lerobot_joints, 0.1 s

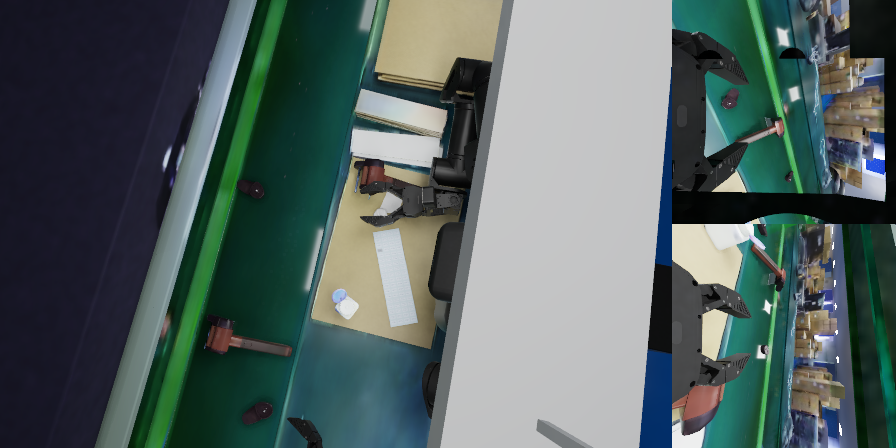R joints -43 -78 123 -146 -21 -22 -76, 281 -172 149, 95 21 -25, 21 -98 0, 72. L joints 33 45 68 -134 44 67 -46, 374 454 242, 75 -31 -59, -37 -93 1, 108. Camera 297 104 1308, 4 -17 -98, -98 -22 0
{"right_j1.pos": -42.7, "right_j2.pos": -77.7, "right_j3.pos": 122.9, "right_j4.pos": -146.0, "right_j5.pos": -20.8, "right_j6.pos": -22.1, "right_j7.pos": -76.3, "right_grip.pos": 66, "left_j1.pos": 33.2, "left_j2.pos": 44.8, "left_j3.pos": 68.2, "left_j4.pos": -133.5, "left_j5.pos": 44.2, "left_j6.pos": 66.7, "left_j7.pos": -46.5, "left_grip.pos": 100}

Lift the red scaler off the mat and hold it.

{"right_j1.pos": -41.7, "right_j2.pos": -79.9, "right_j3.pos": 124.0, "right_j4.pos": -146.3, "right_j5.pos": -19.1, "right_j6.pos": -23.6, "right_j7.pos": -76.5, "right_grip.pos": 67, "left_j1.pos": 33.2, "left_j2.pos": 44.8, "left_j3.pos": 68.2, "left_j4.pos": -133.5, "left_j5.pos": 44.2, "left_j6.pos": 66.7, "left_j7.pos": -46.5, "left_grip.pos": 100}
